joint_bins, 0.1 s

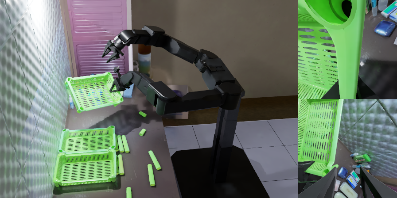R joints -113 23 85 -67 -76 2 70, 747 -95 408, 74 16 -65, 55 -69 46, 41. L joints 97 -13 -92 81 67 22 -60, 727 -32 228, 74 -20 -65, -59 -67 -46, 12. Torso joints 120. Base. Camera 728 1523 1223, -12 -82 -56, -99 14 0

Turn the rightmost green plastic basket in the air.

128 124 128 134 127 127 129 106 128 131 123 129 125 129 128 0 128 128 128 128
